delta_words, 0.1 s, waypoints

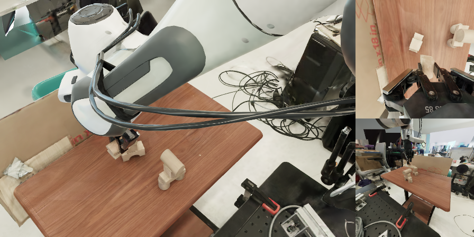R -138 617 465, -1 100 2, 69 3 -72, 32. Camera 736, 0 75 66, 100 0 0

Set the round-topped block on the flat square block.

R right 10 up 5 away 28 tipnear 2 cw 14 close 32
